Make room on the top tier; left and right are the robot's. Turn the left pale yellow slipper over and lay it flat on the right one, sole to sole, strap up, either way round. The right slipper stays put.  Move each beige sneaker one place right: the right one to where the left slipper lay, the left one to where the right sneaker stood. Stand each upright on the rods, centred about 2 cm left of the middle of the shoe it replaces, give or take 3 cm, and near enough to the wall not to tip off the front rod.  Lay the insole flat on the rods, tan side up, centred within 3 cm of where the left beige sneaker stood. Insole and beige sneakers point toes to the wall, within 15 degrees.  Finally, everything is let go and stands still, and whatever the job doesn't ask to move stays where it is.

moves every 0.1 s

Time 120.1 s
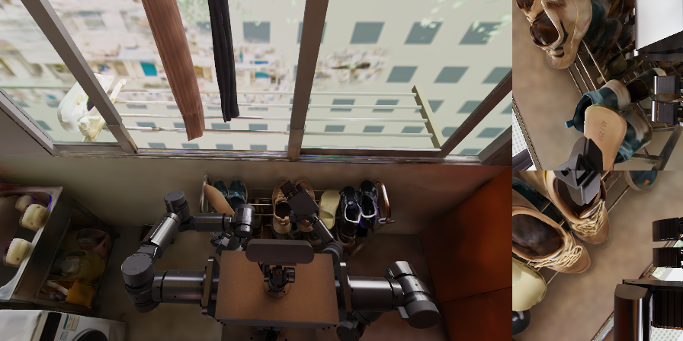C557 R542780395495586551510551415072e594790274 L468804364512521597505598479072e427745356

L501504504499500500478
L501509508499500501478
L501510509500500502508
L500510509
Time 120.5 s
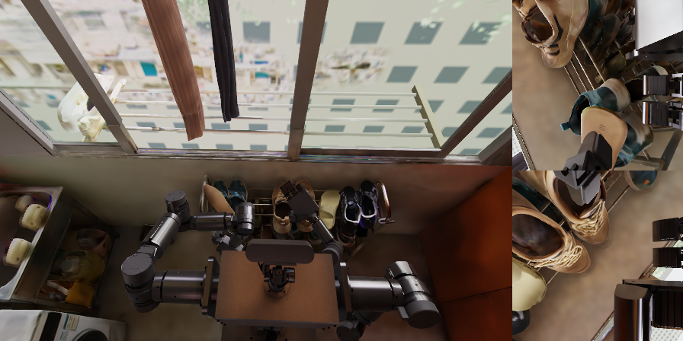C557 R542780395495586551510551415072e594790274 L468807367512521597503598478048e427745356

L501510509500500501500
L501506511
L501501513
L501500514
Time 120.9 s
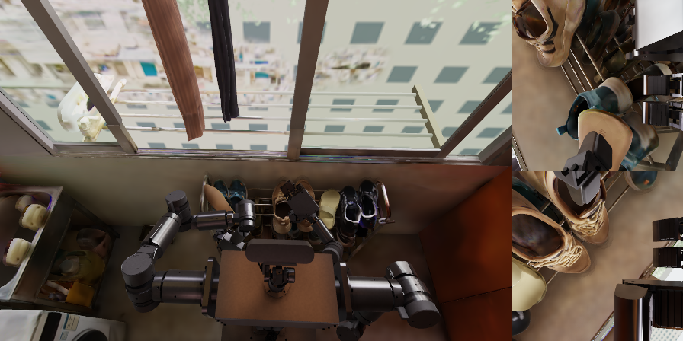C557 R542780395495586551510551415072e594790274 L468810372512522597502597477048e427744356

L501500514
L501500514
L501500514e501503499
L500500509e500505498
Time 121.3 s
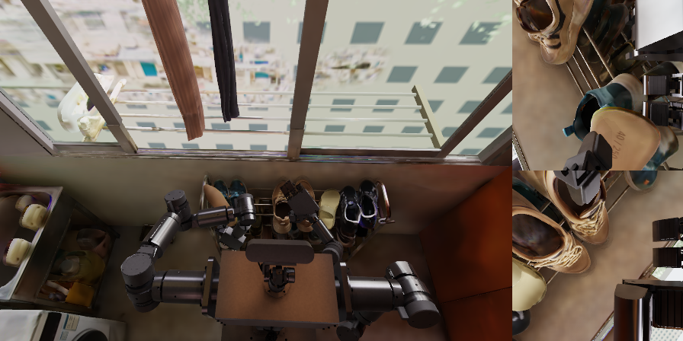C557 R542780395495586551510551415072e594790274 L470809378512521597503598478048e428744356

L499501502500500500460
L500500500500500500460
hold
L500500500500500500491
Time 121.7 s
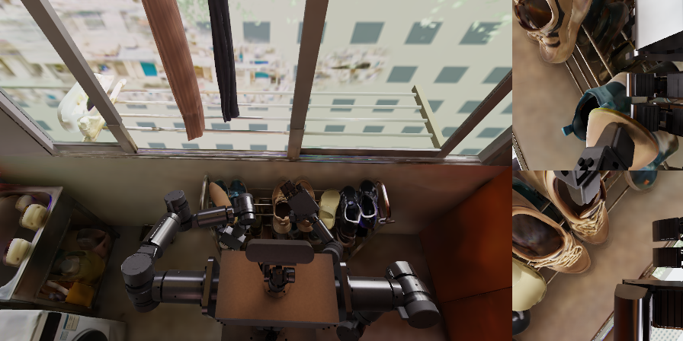C557 R542780395495586551510551415072e594790274 L470810378512521597503598478004e428744356

L500500500500500500490
hold
hold
hold
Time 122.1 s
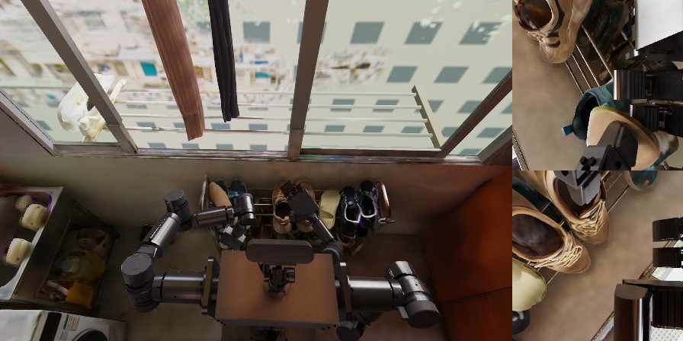C557 R542780395495586551510551415072e594790274 L470810378512521597503598478000e428743356

L500482500500500502500
L500465500500500503500
L500460501501500503500
L500460501501500504500
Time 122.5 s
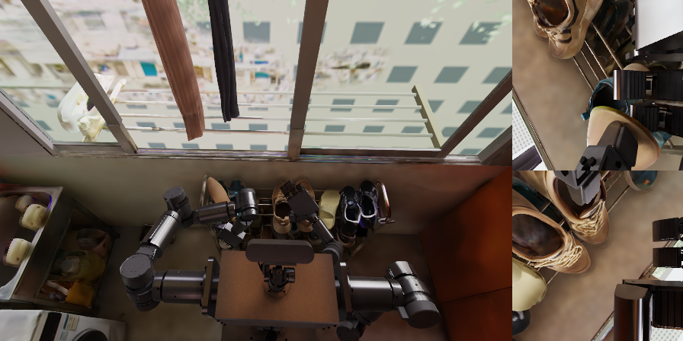C557 R542780395495586551510551415072e594790274 L469796379510521597498598479000e430739358

L501477500
L501495500
hold
hold
L503500501500502499500e500500500
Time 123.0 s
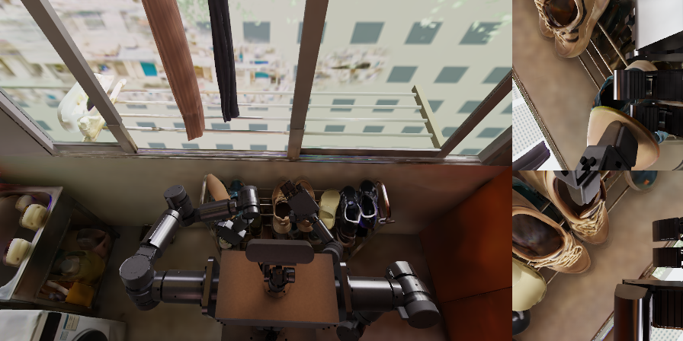C557 R542780395495586551510551415072e594790274 L469792379511521597497598479000e432736358

L512502504500508498500e502502499
L523504507501514498500e506504498
L531505508502519498500e509504497
L538504507503522498500e510505496
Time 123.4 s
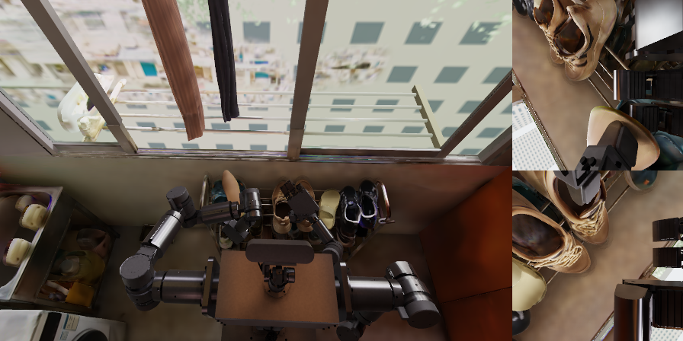C557 R542780395495586551510551415072e594790274 L478794381530520593495598480000e434737357

L539502506503523498500e510506495
L537501504503523499500e509506496
L532500502504520500500e508505496
L526499500503516500500e506504497
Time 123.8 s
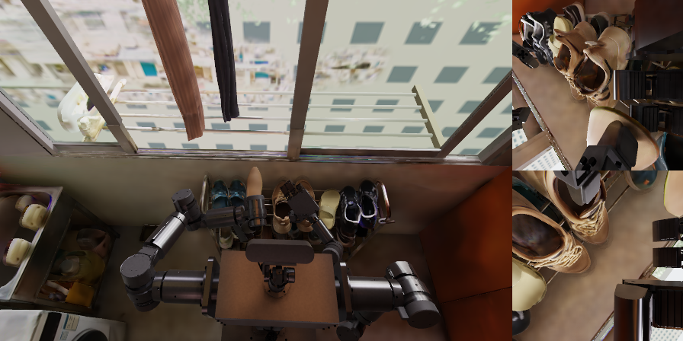C557 R542780395495586551510551415072e594790274 L494794382561516578491599487000e438739355

L515499500502509500500e504502498
L506500500e501501499
L501500500
hold
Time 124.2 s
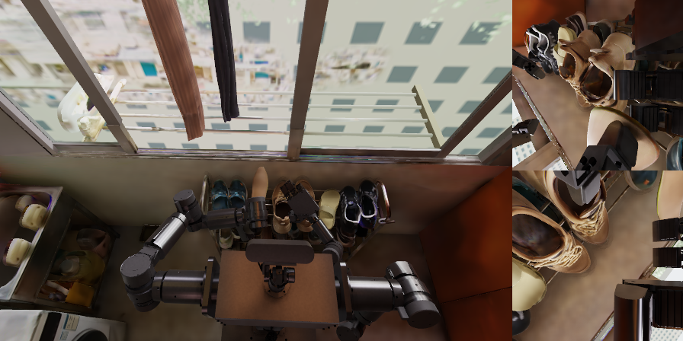C557 R542780395495586551510551415072e594790274 L498794382567515573490599489000e439741354

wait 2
L502509502499499499500e500504499
L505532506499498498500e501515494
L505558510499498499500e502526488
L502576509e503533483
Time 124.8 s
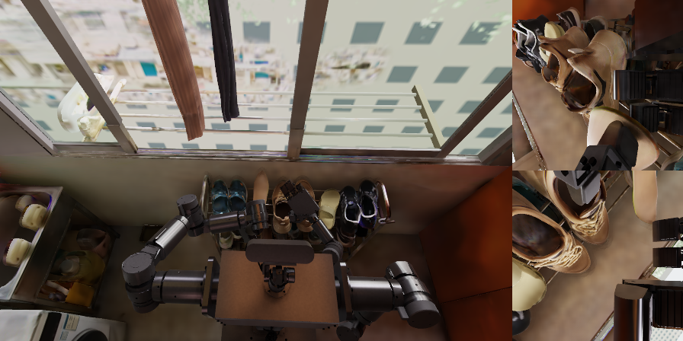C557 R542780395495586551510551415072e594790274 L500812385565514574492599488000e440747351

L498578506500500500500e502532481
L495567501501502501500e502527482
L495542498e501517488
L498515498e501506495
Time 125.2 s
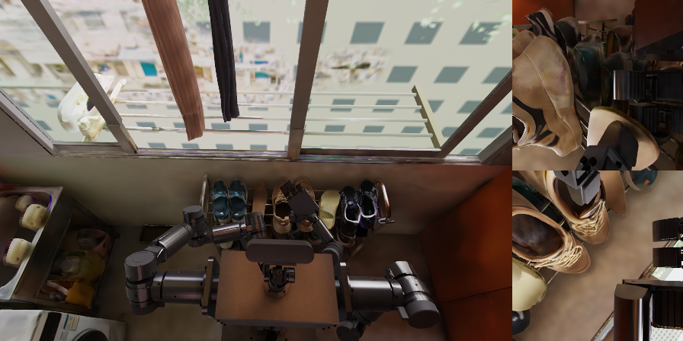C557 R542780395495586551510551415072e594790274 L498836386566515573490599488000e440757345

L499503499
hold
hold
hold
L501505500501497497500
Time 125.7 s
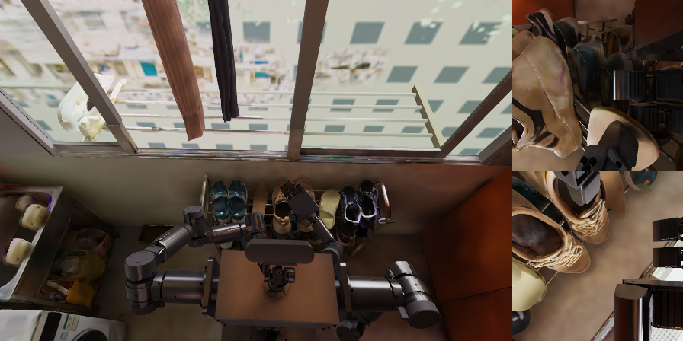C557 R542780395495586551510551415072e594790274 L499836386566514574492599489000e440758344

L502511500502493495500
L504514499502492494500
L502510499502494496500
L502504499501498498540
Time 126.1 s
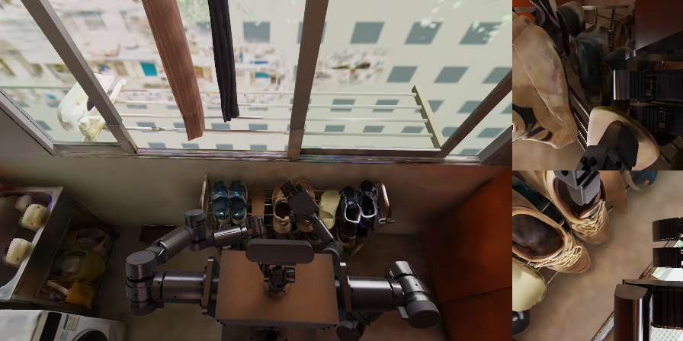C557 R542780395495586551510551415072e594790274 L500840386560507580499600492009e441760342

L501501500500500499540
L500500500499500500535
L499500500500500500518
L500500500500500500507
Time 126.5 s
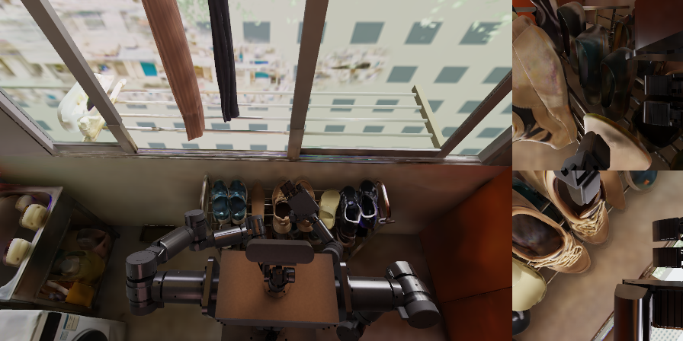C557 R542780395495586551510551415072e594790274 L500840386559507580500600491052e441761342

hold
hold
hold
L498499494500500500520
L496498488500500500520
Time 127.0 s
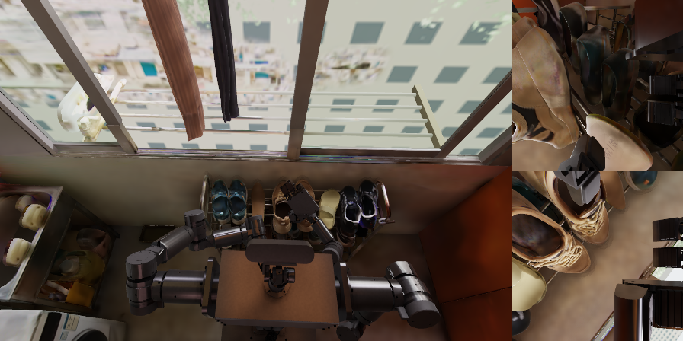C557 R542780395495586551510551415072e594790274 L500840385560506580501600492067e440761342

L496498487500501500508
L495498487
L495498487
L495498487
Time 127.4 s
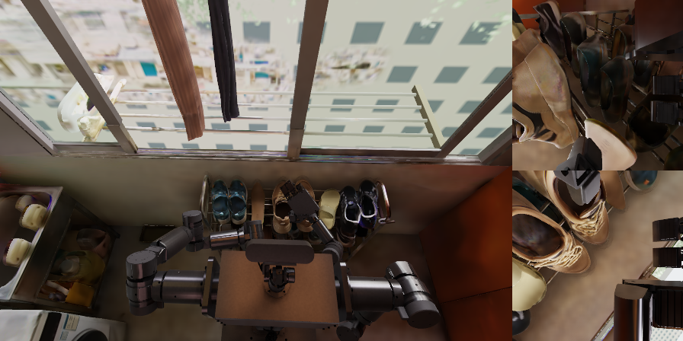C557 R542780395495586551510551415072e594790274 L497839379560506580500600492071e437762342

L495498489
L492481485
L489464480
L487458480
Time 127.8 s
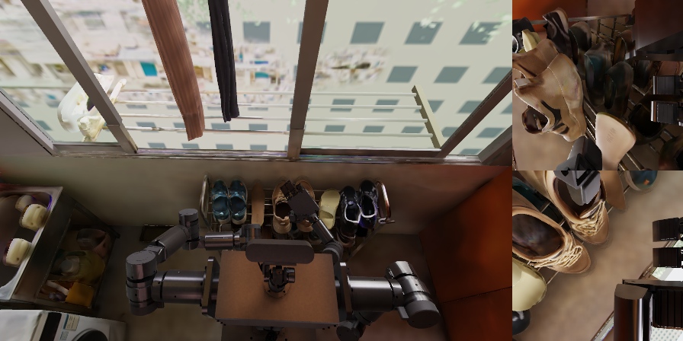C557 R542780395495586551510551415072e594790274 L493829371560507580500600491071e433762344

L488458480
L493477488
L498495498
hold
